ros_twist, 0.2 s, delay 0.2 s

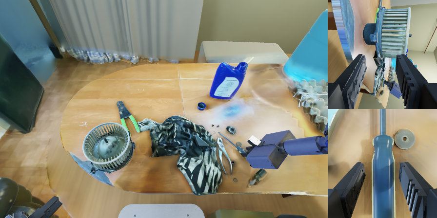R 389 -337 30, 33 27 -91, 64 -77 0, 31. L 202 295 109, 85 -48 -22, 19 -11 97, 26. Base. Head 0 52. Camera 133 0 612, 63 -1 -78, -1 -100 1

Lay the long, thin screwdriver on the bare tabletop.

right_twist: {linear: {x: -0.002, y: 0.005, z: -0.009}, angular: {x: 0.03, y: 0.00, z: 0.01}}
right_gripper: {position: 0.019}
left_twist: {linear: {x: 0.000, y: 0.000, z: 0.000}, angular: {x: 0.00, y: 0.00, z: 0.00}}
left_gripper: {position: 0.024}
cmd_vel: {linear: {x: 0.000, y: 0.000}, angular: {z: 0.00}}
head: {pan: 0.00, tilt: 0.00}
